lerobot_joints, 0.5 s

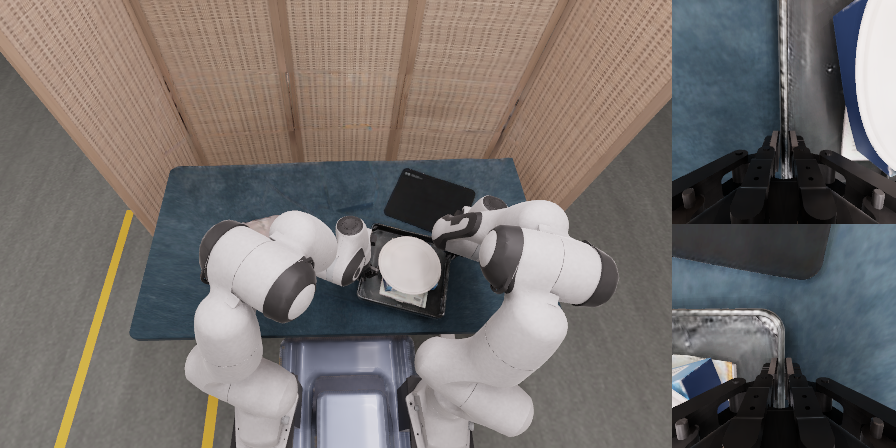R joints -34 17 20 -143 3 159 -49, 458 -339 45, 2 11 -99, -22 -97 -12, 6. L joints -20 13 -16 -147 -12 163 -56, 366 -27 57, -2 -13 -99, -22 -97 13, 8. Camera -126 28 1239, 50 2 -86, 3 -100 -1
{"right_j1.pos": -33.9, "right_j2.pos": 17.4, "right_j3.pos": 19.9, "right_j4.pos": -143.0, "right_j5.pos": 2.6, "right_j6.pos": 158.8, "right_j7.pos": -49.5, "right_grip.pos": 7, "left_j1.pos": -20.0, "left_j2.pos": 13.1, "left_j3.pos": -15.6, "left_j4.pos": -147.5, "left_j5.pos": -11.5, "left_j6.pos": 163.2, "left_j7.pos": -56.1, "left_grip.pos": 10}

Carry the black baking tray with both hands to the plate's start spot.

{"right_j1.pos": -43.2, "right_j2.pos": 18.5, "right_j3.pos": 16.4, "right_j4.pos": -136.1, "right_j5.pos": 2.9, "right_j6.pos": 151.4, "right_j7.pos": -66.9, "right_grip.pos": 0, "left_j1.pos": -35.8, "left_j2.pos": 19.3, "left_j3.pos": -12.5, "left_j4.pos": -136.7, "left_j5.pos": -4.1, "left_j6.pos": 159.9, "left_j7.pos": -80.5, "left_grip.pos": 0}
